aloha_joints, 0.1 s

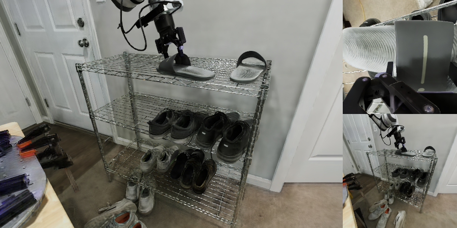R joints 7 30 -7 -93 -20 121 12, 678 -62 199, -2 -37 -93, -3 93 -37, 76. Camera 127 -579 342, 63 62 -47, 69 -72 -3
[0.121, 0.529, -0.117, -1.630, -0.354, 2.117, 0.209, 0.87]

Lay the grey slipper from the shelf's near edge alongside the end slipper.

[0.111, 0.518, -0.113, -1.657, -0.347, 2.156, 0.200, 0.40]
